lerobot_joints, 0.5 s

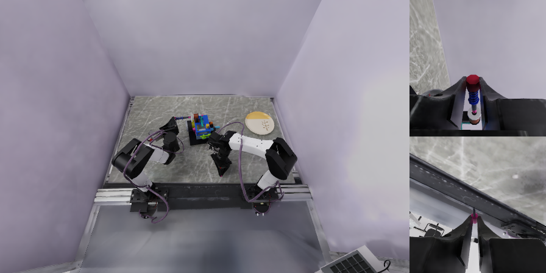R joints 48 93 60 -60 -19 25, 98 -86 77, -27 19 -94, 36 -89 -29, 9. L joints -33 93 25 69 -51 -89, 388 186 185, 95 32 1, -1 0 100, 21. Camera -196 22 937, 53 -3 -85, -2 -100 2
{"right_j1.pos": 48.5, "right_j2.pos": 92.6, "right_j3.pos": 59.9, "right_j4.pos": -59.7, "right_j5.pos": -19.4, "right_j6.pos": 24.6, "right_grip.pos": 10, "left_j1.pos": -33.2, "left_j2.pos": 93.5, "left_j3.pos": 25.3, "left_j4.pos": 69.2, "left_j5.pos": -51.3, "left_j6.pos": -89.2, "left_grip.pos": 25}

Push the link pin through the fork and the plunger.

{"right_j1.pos": 46.5, "right_j2.pos": 81.8, "right_j3.pos": 59.3, "right_j4.pos": -56.0, "right_j5.pos": -23.4, "right_j6.pos": 2.9, "right_grip.pos": 0, "left_j1.pos": -33.2, "left_j2.pos": 93.5, "left_j3.pos": 25.3, "left_j4.pos": 69.2, "left_j5.pos": -51.3, "left_j6.pos": -89.2, "left_grip.pos": 0}
